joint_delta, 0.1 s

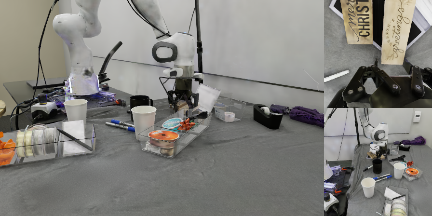R joints 20 34 7 -124 -13 158 105, 486 261 18, 0 0 -100, 93 37 0, 65. Camera 1236 -448 353, -75 59 -29, 62 79 0

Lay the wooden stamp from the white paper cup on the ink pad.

R479411530474525437482499
